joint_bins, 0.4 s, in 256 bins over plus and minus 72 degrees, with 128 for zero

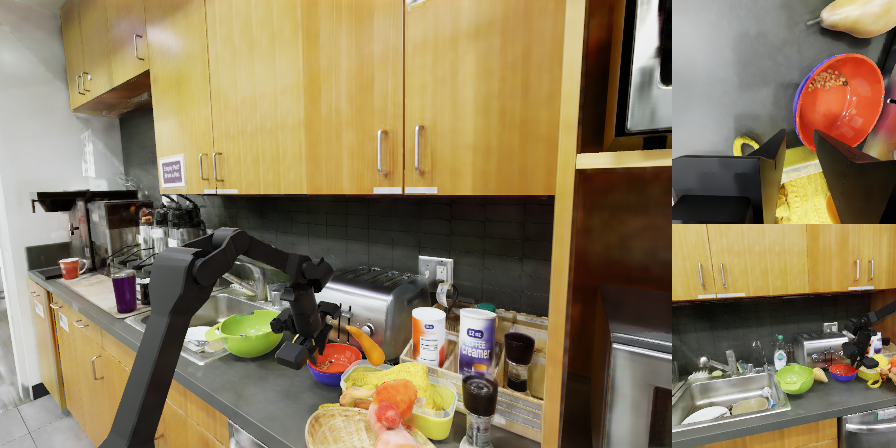R joints 9 116 90 -44 0 -88, 454 74 99, 32 5 -95, 94 12 32, 25. Camera -81 -402 491, 79 61 -12, 61 -79 -2

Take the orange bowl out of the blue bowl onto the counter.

128 129 129 127 127 124 64
